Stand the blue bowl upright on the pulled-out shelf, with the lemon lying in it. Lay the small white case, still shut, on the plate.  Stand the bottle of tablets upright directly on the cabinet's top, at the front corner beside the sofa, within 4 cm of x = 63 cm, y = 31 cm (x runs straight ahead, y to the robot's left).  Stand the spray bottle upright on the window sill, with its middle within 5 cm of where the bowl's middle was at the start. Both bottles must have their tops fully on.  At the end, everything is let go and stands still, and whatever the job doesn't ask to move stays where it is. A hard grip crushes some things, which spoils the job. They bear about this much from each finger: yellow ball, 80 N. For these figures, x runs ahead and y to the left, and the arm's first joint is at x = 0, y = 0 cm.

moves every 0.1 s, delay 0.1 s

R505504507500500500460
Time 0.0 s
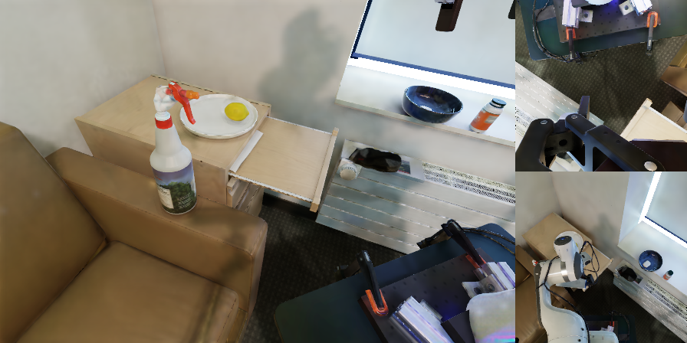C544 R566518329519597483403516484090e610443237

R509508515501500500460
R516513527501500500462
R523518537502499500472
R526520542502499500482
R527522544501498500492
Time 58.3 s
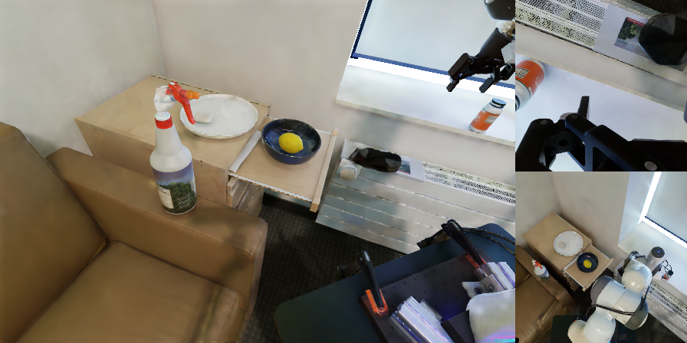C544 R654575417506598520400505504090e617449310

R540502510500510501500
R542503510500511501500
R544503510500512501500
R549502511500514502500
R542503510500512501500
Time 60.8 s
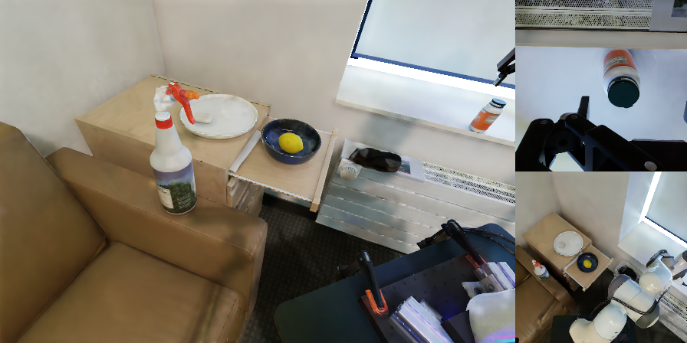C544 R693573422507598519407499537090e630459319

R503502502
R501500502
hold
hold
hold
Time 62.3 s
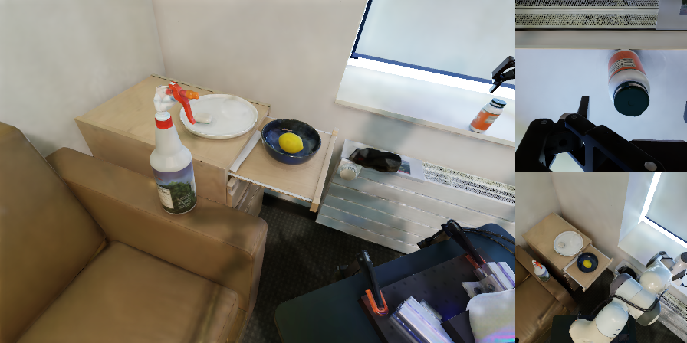C544 R694579423508598519408500539090e631462322

R504538513
R503531512
R502528512
R502524511
R502516510
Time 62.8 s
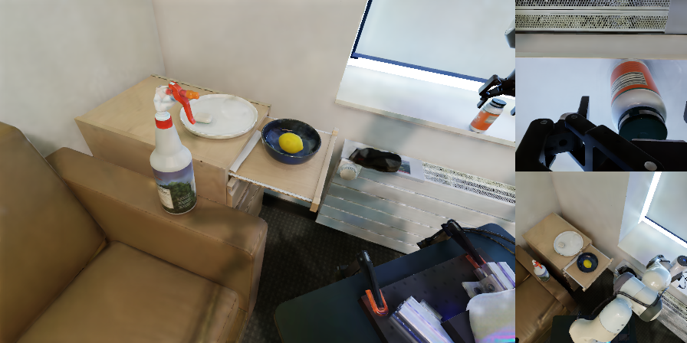C544 R696593425509598518408501539090e634470328

R501509508
R501504507
R500501505
R500500505
R499500504
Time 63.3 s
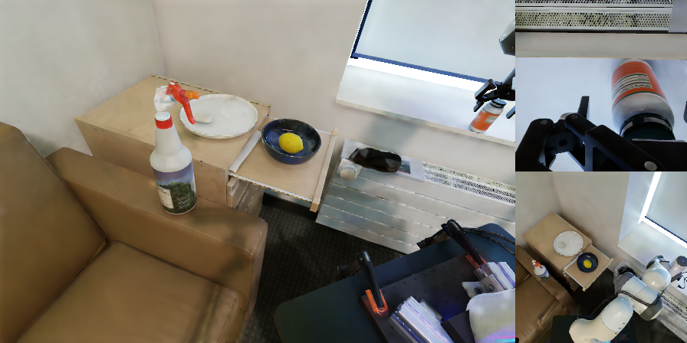C544 R696596426509598518408502538090e635473329

R499501503501500502460
R499502502500500502460
R500502501500500501460
R499501500500500501460
R499500500500500501460
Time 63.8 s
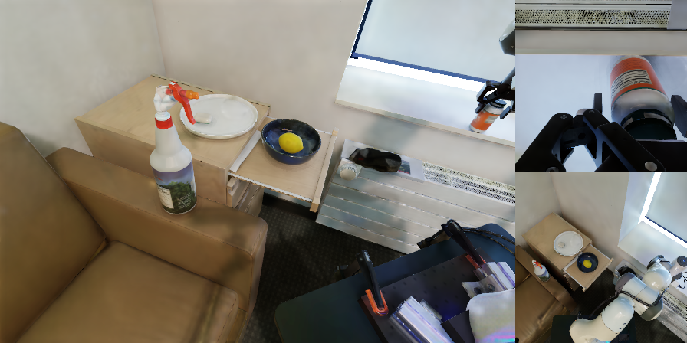C544 R696597427509598519408501539063e636474329

R498499499500500501460
R499499499500499501460
R499499499499499501460
R499499499499499500460
hold
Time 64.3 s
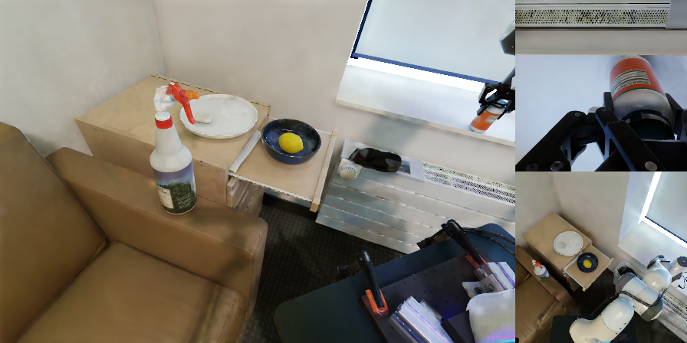C544 R696597427508598519408500539051e636474329

hold
hold
hold
R499492499
R500484499
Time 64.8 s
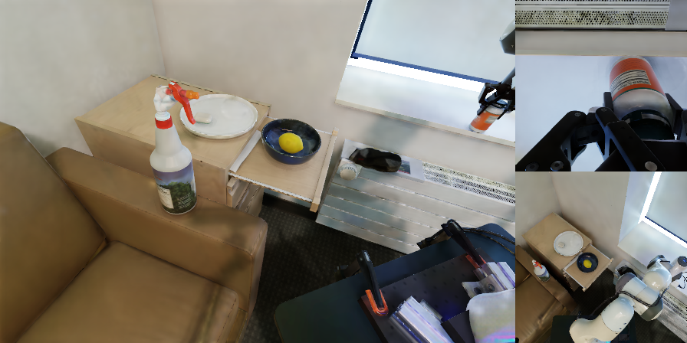C544 R696597427508598519408500538051e636474329

R500477499
R499472498
R499476496
R499482495
R499489494
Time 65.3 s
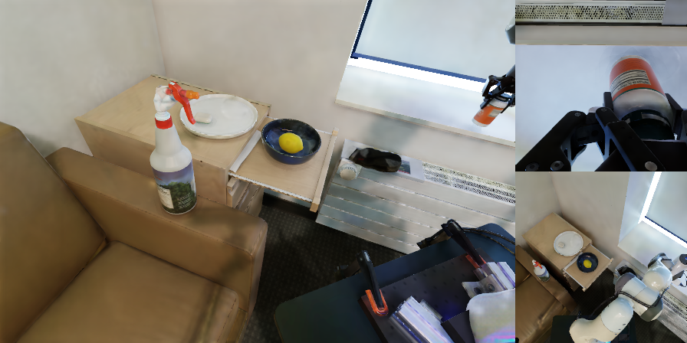C544 R696591428507598519408499538051e635472328

R499494493
R499496493
R499496493
R499496493
R498497494
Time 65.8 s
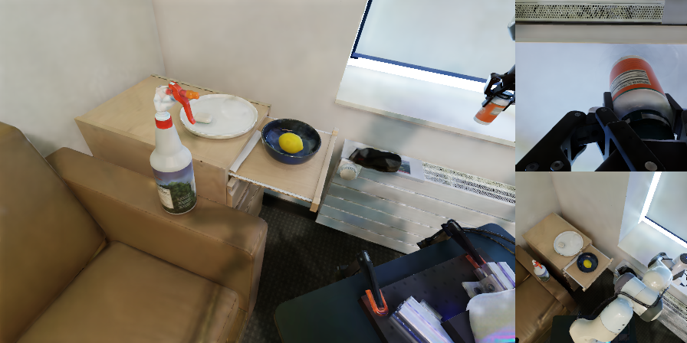C544 R696590428507598519408499538051e635471328

R498497494
R498498496
R499499498
hold
hold
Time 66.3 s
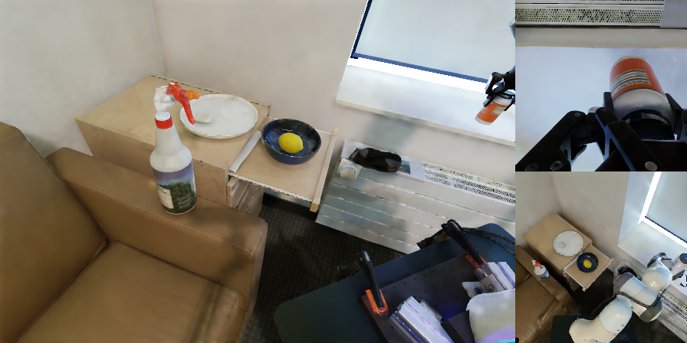C544 R696589427508598518408500538051e634470327

R502501501
R502501501
R502501501
R502501501
R501501502
R501501502
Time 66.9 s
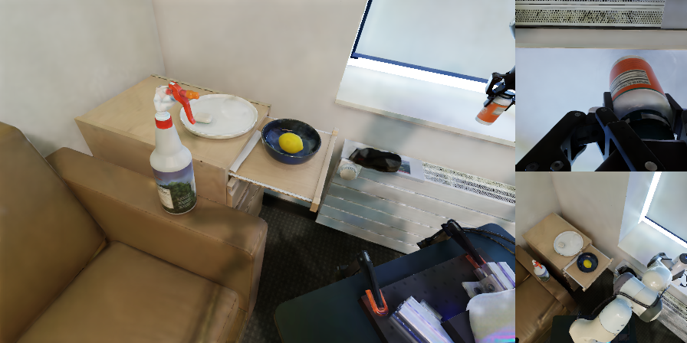C544 R696589426508598518407500538051e634469327

R501501502
R492498500501497500490
R484495499501495500490
R470493497501490500490
R458489494501487500490
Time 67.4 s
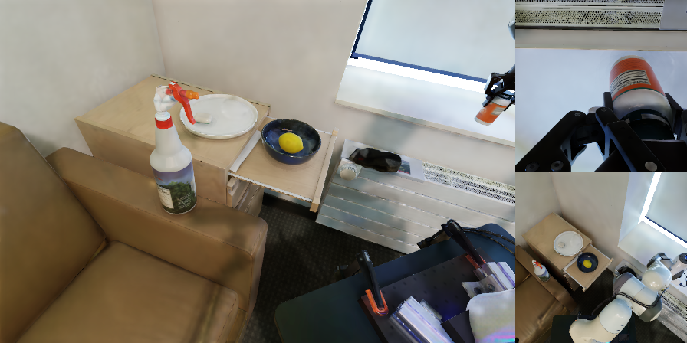C544 R695589426508598518407500538051e634469327

R453487492501485500490
R450489489501484500490
R450491487501483500490
R450494485501482500490
R462495487501486500490
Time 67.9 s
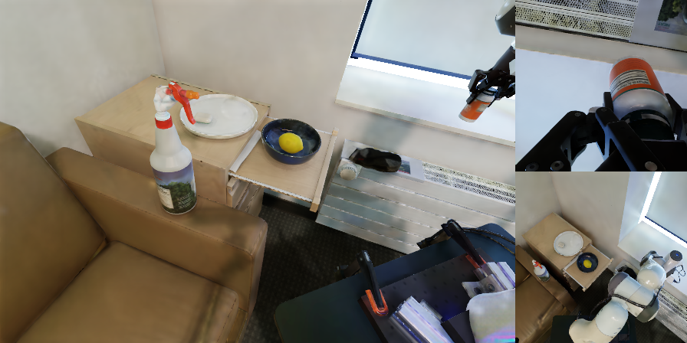C544 R677587425504598519402500522051e629463323

R462496488502486499490
R460496488502485499490
R455497488502484499490
R463497490501486499490
R462496490501486499490
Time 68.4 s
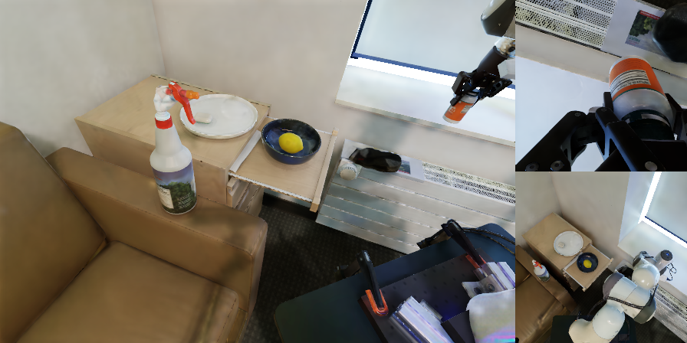C544 R663587423501598519400499508051e625458320

R460496490502485499490
R456496490502484500490
R464496491502487500490
R463496491502486499490
R462496491502486499490
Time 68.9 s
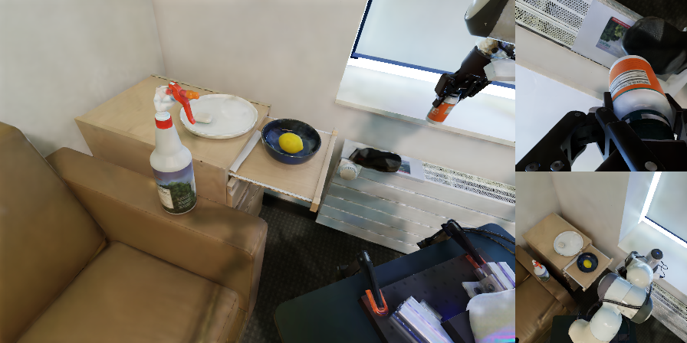C544 R648587420497598519400499492051e622455318

R457496490502484499490
R465496492502487499490
R464496491502486499490
R463496491502485499490
R458496491502484499490
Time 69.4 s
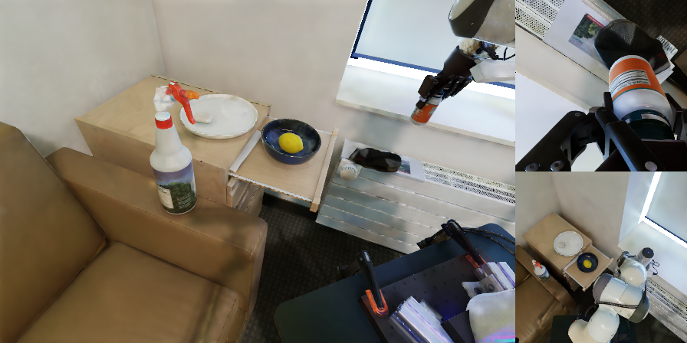C544 R632587417494598518403499476051e618452315

R466496493502487500490
R465496493502487500490
R463496492502486500490
R459496492502484499490
R466496494502487499490
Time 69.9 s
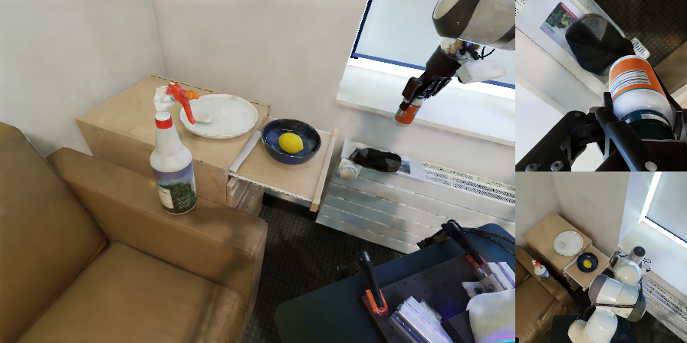C544 R619588415492598517407498463051e615450314

R464496494502486499490
R463496493503486500490
R458496493503484500490
R467496494503487500490
R465496494502487500490
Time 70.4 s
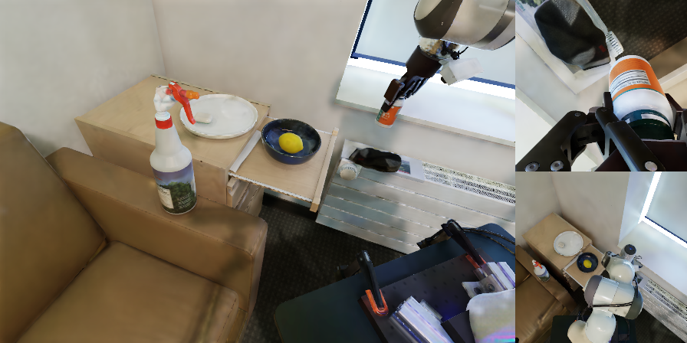C544 R603588412489598515414498449051e611449313

R463496494502486499490
R458497493502484499490
R466497495502487500490
R465497494502487500490
R464496495502486500490
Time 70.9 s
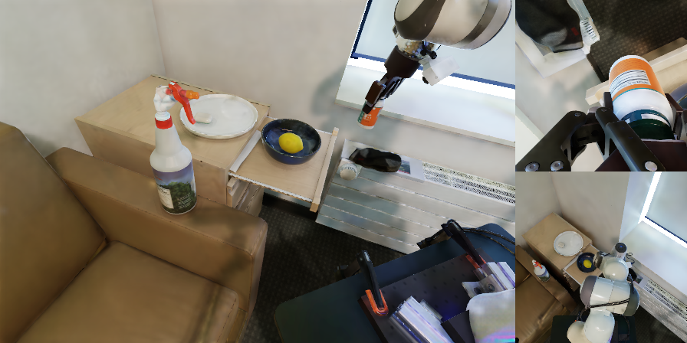C544 R588588409487598514423498436051e608449313

R459497494502484500490
R466497496502487500490
R464498495502486500490
R463498495502486500490
R458499494502484500490
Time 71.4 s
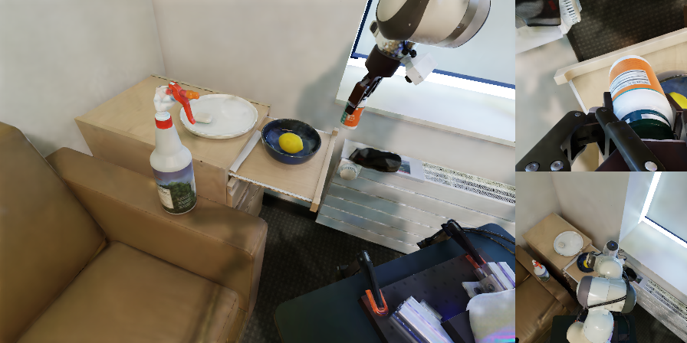C544 R574588407485598512433499426051e605449313

R465500496501487501490
R463500496501486501490
R461501497501486501490
R456502497500484501490
R463503499500487501490
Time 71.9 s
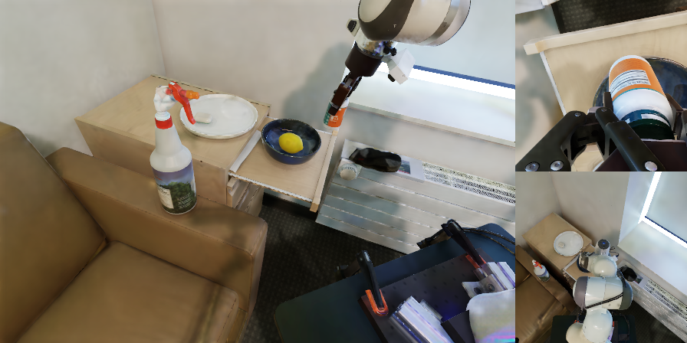C544 R558587403483598511447500415051e601449313

R460503501500486501490
R458503502500485501490
R453503502499484501490
R461503503499487501490
R459503503499487501490
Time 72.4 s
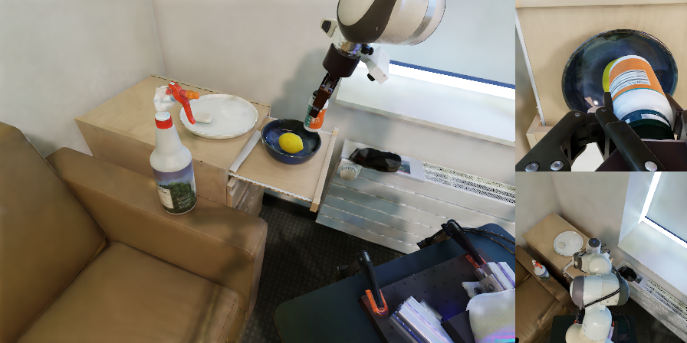C544 R544587400482598509461501408051e598450315

R457504502499486501490
R452504501499484501490
R459503502499486502490
R458503502498486502490
R457503502498485501490
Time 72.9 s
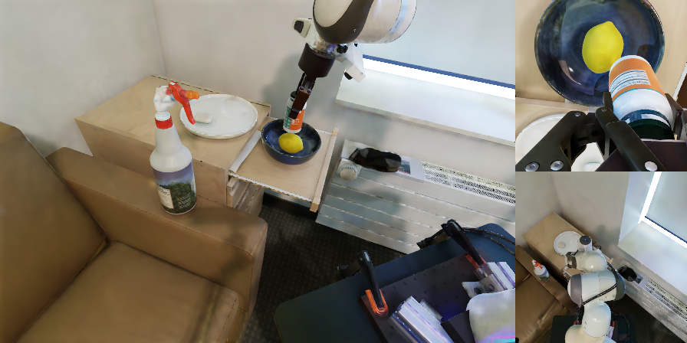C544 R529588397481598506475501403051e594453317

R452503502499484501490
R458503503499487501490
R456504502499486502490
R455504502498485502490
R451504501498484501490
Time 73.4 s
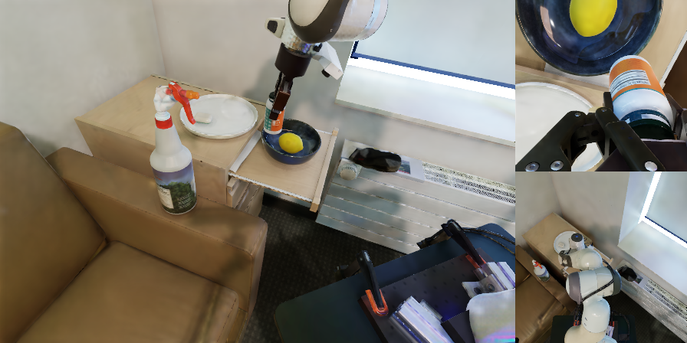C544 R515588395481598503490501401051e589456321

R458503503499487501490
R455503503499487501490
R453504502499486502490
R449504501498484502490
R457504502498486502490
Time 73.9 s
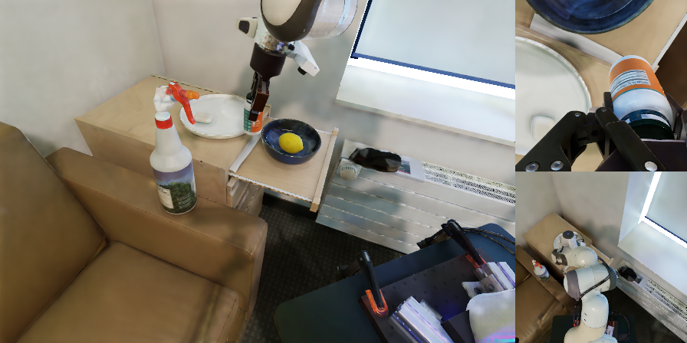C544 R500588392481598500505501400051e584460324

R457510502498485501490
R456516503499484501490
R453520502498482501490
R457527502498487502490
R465531504498491502490
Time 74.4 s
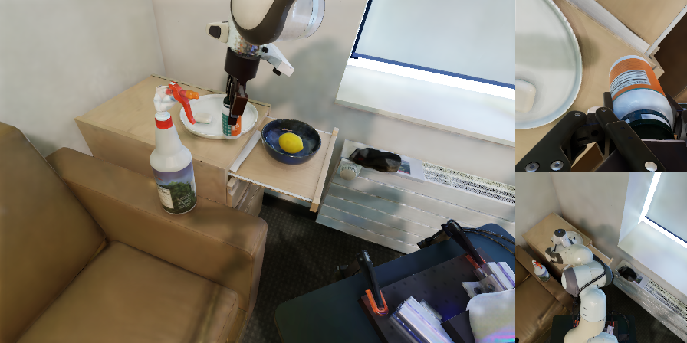C544 R486592390482598497522501402051e578467328

R473532506499495502490
R480529509499497501490
R483523510500498502490
R485516510
R487513510
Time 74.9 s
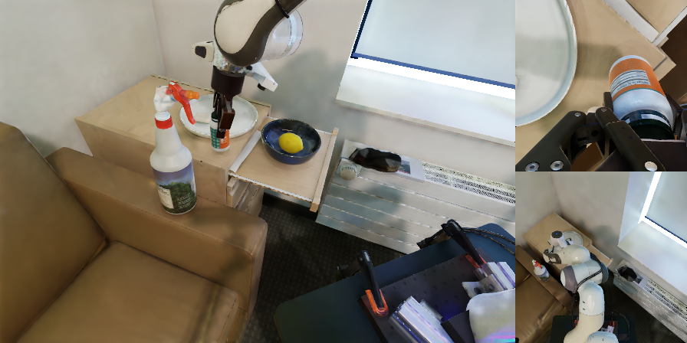C544 R480601388482598494526499404051e573476332

R488511509
R488511509
R489512509
R489513509
R489513509
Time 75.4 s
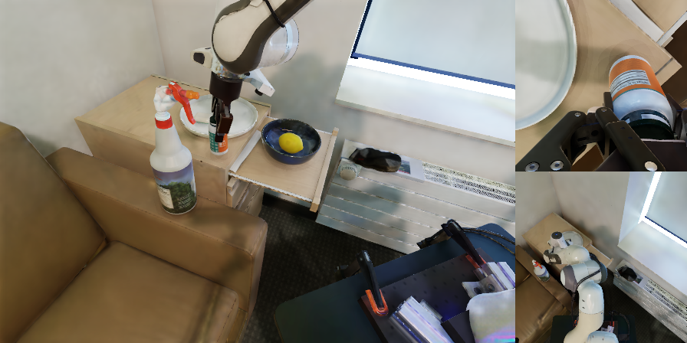C544 R479605389482598494527499404051e572478333

R489510509
R490507508
R490504508
R491503509
R491503509
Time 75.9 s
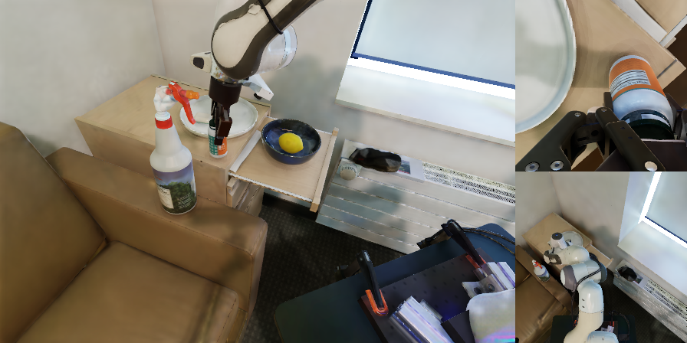C544 R478607389482598493527498404051e571480334

R492503508
R493503507
R495503504
R497502503
R498501501
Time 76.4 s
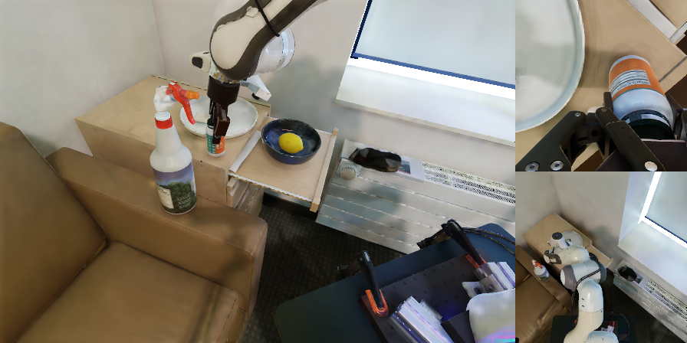C544 R476608391480598495527500404051e570481335

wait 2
R501498499
R501498499
R501498499
R501499499
R501499499
R501499499
R501499499
R501499499499500500525
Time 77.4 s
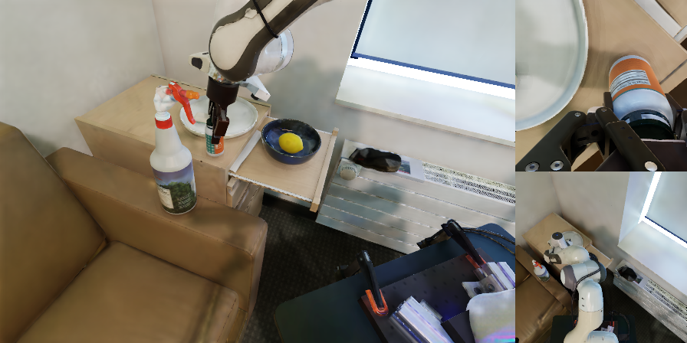C544 R476608391480598495528500404051e570482335

R501499499499500500525
R501499499499500500525
R501499499499500500519
R501499499499500500510
R501499499
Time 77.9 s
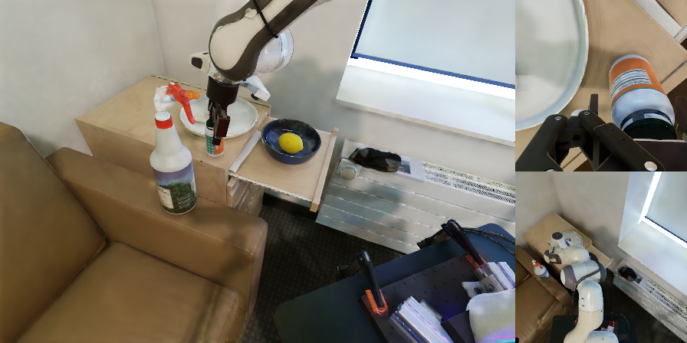C544 R476608391480598495528500404075e570482335

R501499499
R502499499
R502499499
R502499499
R501499498
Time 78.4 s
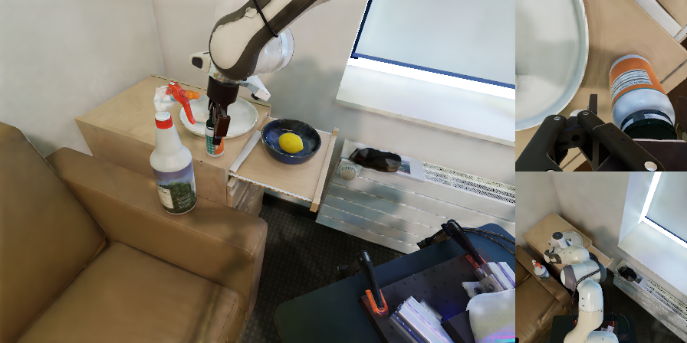C544 R476608391480598494528500404076e570482335

R501499498
R500499498
R501489498
R502479499
R503461500
R505446500
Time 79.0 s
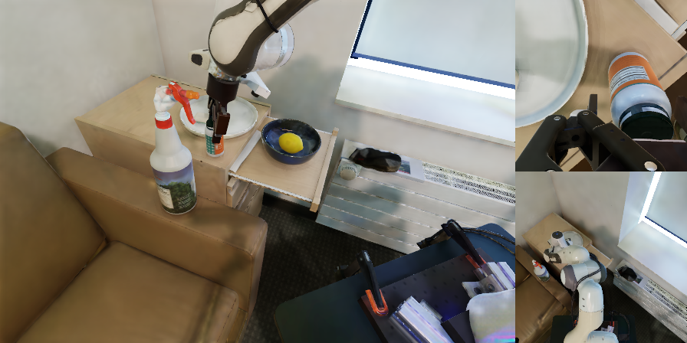C544 R476605391480598494528499404076e571481334

R507446499
R509452497
R509472495
R508489495
R506501495
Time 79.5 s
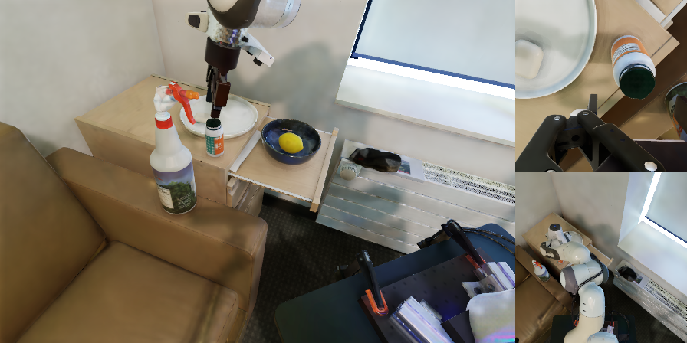C544 R476587392480598494528500404076e574472330

R504506496
R504505497
R503504498
R502503499
hold
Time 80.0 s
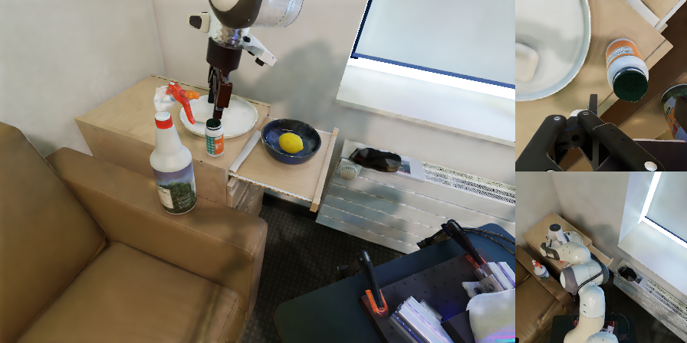C544 R477587391481598493528499404076e575471330

hold
R498499501
R498499501
hold
hold
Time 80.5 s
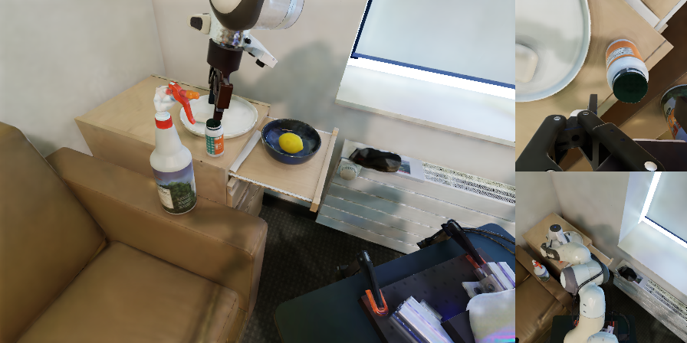C544 R477588391480598493528499404076e575471330

hold
hold
R500490497500502500514
R499480495500504501514
R498460488499508503512
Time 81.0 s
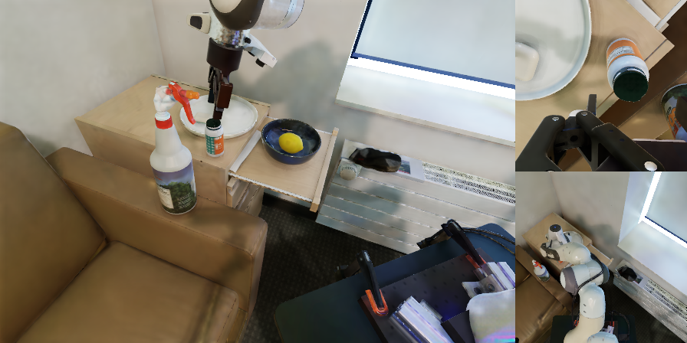C544 R477587391480598494528500404082e575470329

R498444483498513504500
R499431478498516504500
R501424474498518504500
R501425466498519503500
R502429459497520503500
